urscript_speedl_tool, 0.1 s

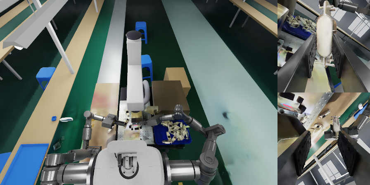R 35 1052 521, -80 58 13, -52 -58 -63, 37. L -131 1112 532, 97 5 -23, -16 -55 -82, 19. Camera 1262, 0 78 63, 100 0 0

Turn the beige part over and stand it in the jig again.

speedl(in_tool([0.015, -0.105, -0.145, 0.19, 0.41, 0.02]), a=5) # right
rq_move(153) # right
speedl(in_tool([-0.009, -0.035, 0.063, 0.55, -0.67, 0.42]), a=5) # left
rq_move(211) # left
